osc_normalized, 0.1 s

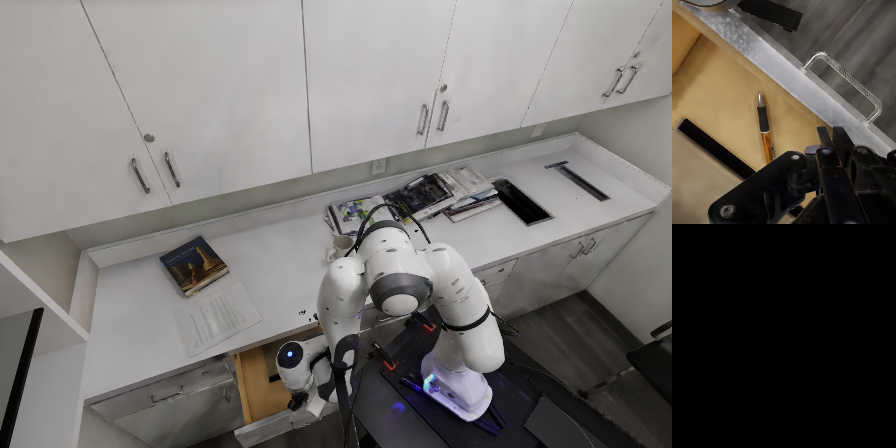R 262 373 -20, -1 -5 -100, -32 94 -5, 8. Camera -100 558 1185, 53 -47 -71, -67 -75 0

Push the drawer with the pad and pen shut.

[-0.068, 0.023, -0.035, -0.006, 0.001, -0.021, 0.99]
